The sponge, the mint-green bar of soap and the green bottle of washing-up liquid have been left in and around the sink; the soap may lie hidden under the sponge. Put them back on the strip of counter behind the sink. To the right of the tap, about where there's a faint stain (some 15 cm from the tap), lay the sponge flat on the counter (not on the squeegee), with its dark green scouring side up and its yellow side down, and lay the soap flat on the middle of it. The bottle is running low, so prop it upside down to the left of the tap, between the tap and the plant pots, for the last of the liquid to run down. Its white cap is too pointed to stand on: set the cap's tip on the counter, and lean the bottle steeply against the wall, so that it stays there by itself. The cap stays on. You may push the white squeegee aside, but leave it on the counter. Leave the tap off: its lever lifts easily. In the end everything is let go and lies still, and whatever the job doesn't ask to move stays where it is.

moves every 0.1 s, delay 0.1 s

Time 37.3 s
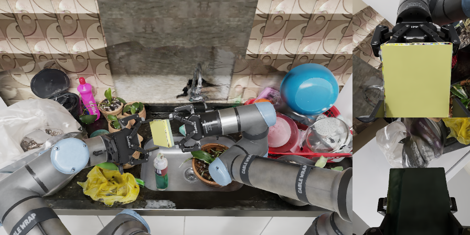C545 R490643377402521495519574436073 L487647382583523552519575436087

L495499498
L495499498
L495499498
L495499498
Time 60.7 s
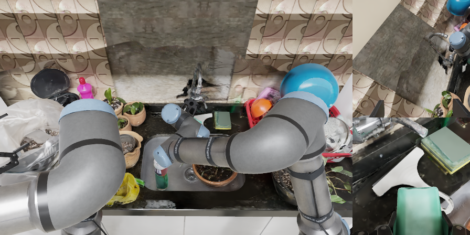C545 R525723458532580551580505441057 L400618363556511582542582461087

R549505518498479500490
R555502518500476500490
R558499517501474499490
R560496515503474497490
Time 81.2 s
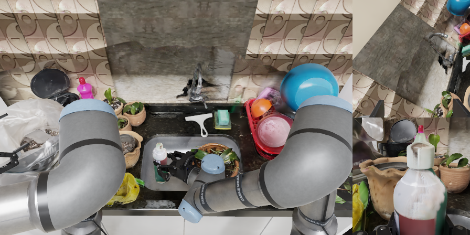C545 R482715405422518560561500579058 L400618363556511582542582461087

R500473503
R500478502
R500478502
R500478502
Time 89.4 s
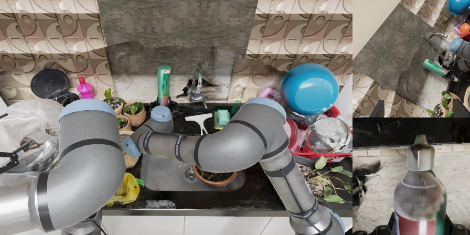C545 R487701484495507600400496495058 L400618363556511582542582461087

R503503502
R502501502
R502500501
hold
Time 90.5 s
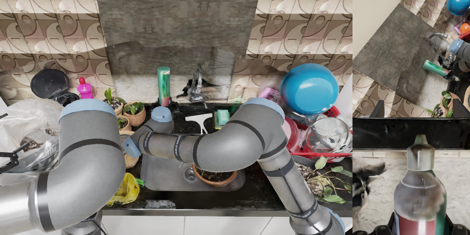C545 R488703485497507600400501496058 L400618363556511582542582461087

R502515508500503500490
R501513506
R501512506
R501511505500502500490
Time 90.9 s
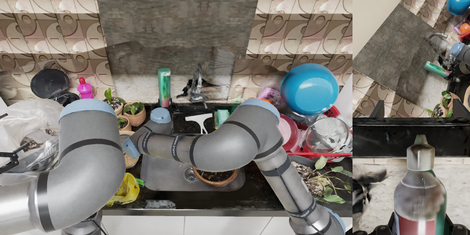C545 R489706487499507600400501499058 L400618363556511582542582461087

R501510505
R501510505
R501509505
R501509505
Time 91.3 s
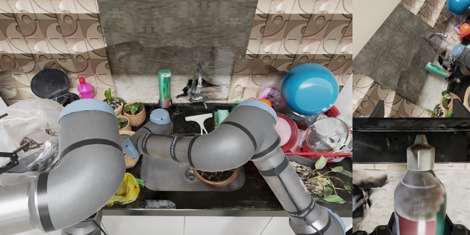C545 R489709488500507600400501500058 L400618363556511582542582461087

R500508504501501500490
R500507504
R500506503
R500505503
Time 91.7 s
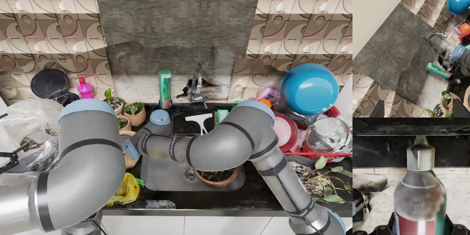C545 R489710489501507600400501500058 L400618363556511582542582461087

R500505503
R500504503
R500504502
R500504502
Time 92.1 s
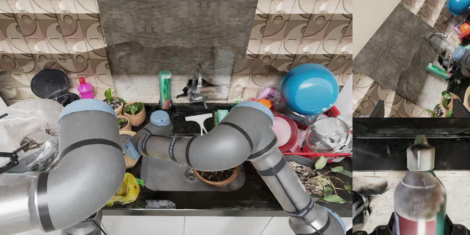C545 R489712490501506600400501501058 L400618363556511582542582461087

R500504502
R499504502
R499504502
R499504502
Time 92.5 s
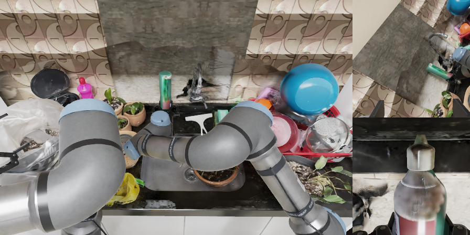C545 R489713490501506600400501501058 L400618363556511582542582461087

R499504502
R500504502
R500504503
R500503502
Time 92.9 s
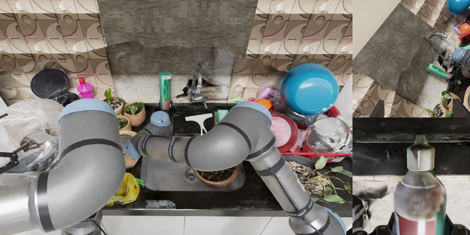C545 R489713490501506600400501501058 L400618363556511582542582461087

R500502502
hold
hold
hold
R499500500500501500524
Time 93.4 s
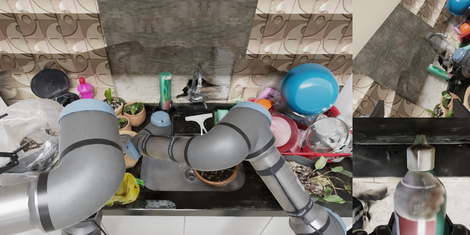C545 R489714491501506600400501501058 L400618363556511582542582461087

R499500500500501500524
R499500500500501500524
R499500499499500500524
R499500499499500500523
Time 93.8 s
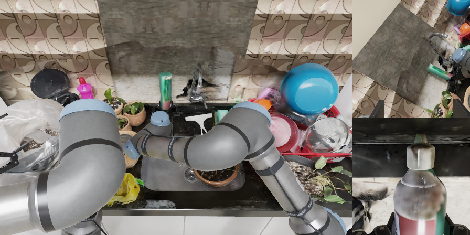C545 R489714491502506600400501502068 L400618363556511582542582461087

R500501499499500500506
hold
hold
hold
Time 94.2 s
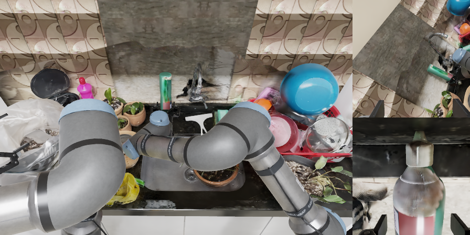C545 R489714491502507600400501502083 L400618363556511582542582461087

hold
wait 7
R499490485
R499468452
R503448420
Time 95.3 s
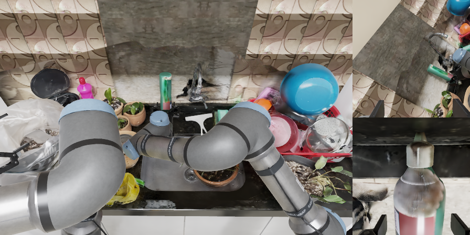C545 R489714490502507600400501502083 L400618363556511582542582461087

R506443412
R507455429
R506470453
R504483474
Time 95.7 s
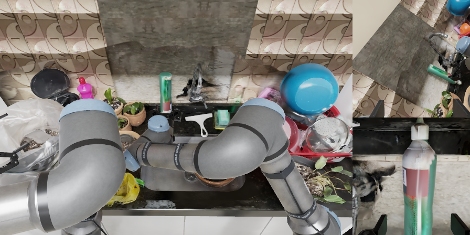C545 R490702472502507600400501502083 L400618363556511582542582461087

R502491487
R501495494
R500497497
R500498499
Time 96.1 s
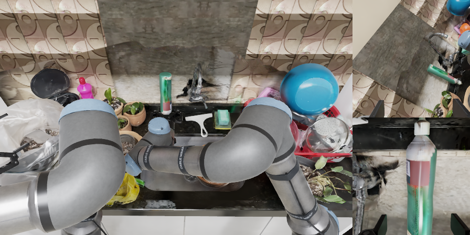C545 R491699467502507600400501502083 L400618363556511582542582461087

hold
hold
hold
hold
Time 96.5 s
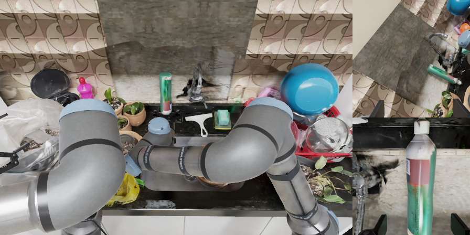C545 R491699467502507600400501502083 L400618363556511582542582461087

hold
hold
hold
hold
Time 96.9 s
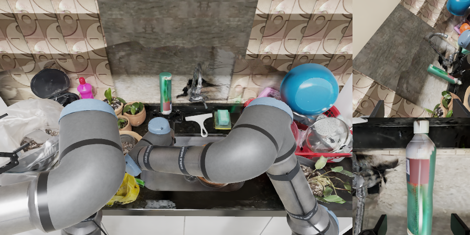C545 R491699467502507600400501502083 L400618363556511582542582461087

hold
hold
hold
hold
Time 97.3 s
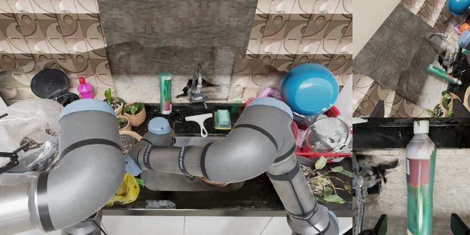C545 R491699467502507600400501502083 L400618363556511582542582461087

hold
hold
hold
hold
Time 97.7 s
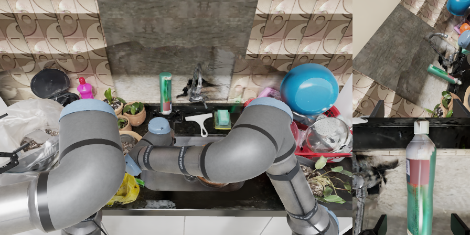C545 R491699467502507600400501502083 L400618363556511582542582461087

done
